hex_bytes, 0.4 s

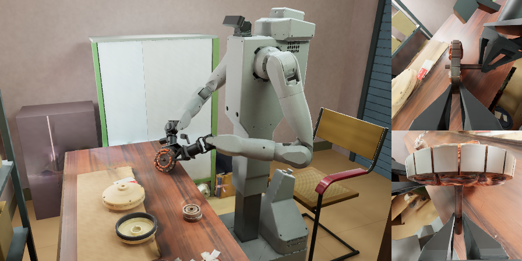R -131 748 1552, 5 64 -76, -89 38 27, 15. L -108 695 1473, -85 50 16, 43 47 77, 14. Camera 775, 0 34 94, 100 0 0

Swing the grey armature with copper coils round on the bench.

7FE87D7E79007C36F6E7482885882092473B7A4ED0
